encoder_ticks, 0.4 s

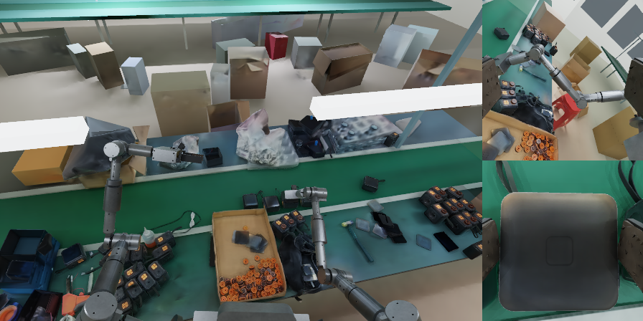R joints 148 -107 -51 -55 -13 68 -8, 756 -263 77, 55 5 -84, 10 -99 1, 73. L joints 25 79 -107 -75 -96 90 -2, 561 205 558, 0 -99 -15, -77 -10 64, 78. Camera -120 46 1252, 70 -1 -71, 2 -100 3
3728,829,1463,1425,1903,2823,1956,73,2327,2945,825,1189,954,3069,2024,78

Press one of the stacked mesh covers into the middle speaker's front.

3722,844,1446,1443,1922,2810,1962,69,2327,2945,825,1189,954,3069,2024,78
